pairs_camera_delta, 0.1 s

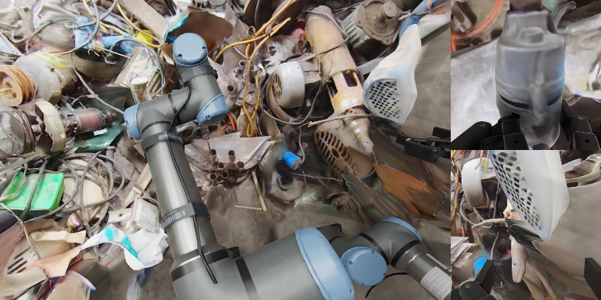R 439 -36 532, -16 -36 92, 98 -18 10, 87. L -108 -173 803, -10 15 98, -97 21 -13, 39. Camera 915, 9 -8 -99

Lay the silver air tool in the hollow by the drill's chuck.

L: position x=+1 y=+2 z=+5 rotation rx=-0.4 ry=+0.3 rz=+0.0 grip=-39
